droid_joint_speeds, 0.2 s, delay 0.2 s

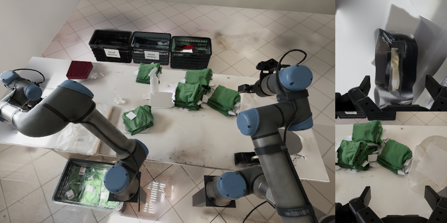R joints -73 -54 -111 -76 81 15, 376 -335 1225, 50 -2 -86, -3 -100 0, 87. L joints -25 -122 -81 -66 90 41, 411 831 902, 0 0 -100, 39 -92 0, 88. Camera -139 32 1865, 52 1 -86, 5 -100 1

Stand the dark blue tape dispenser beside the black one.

[0.00, 0.00, 0.00, 0.00, 0.00, 0.00, 0.00, 0.00, -0.04, -0.04, 0.08, 0.00, 0.00, 0.00]
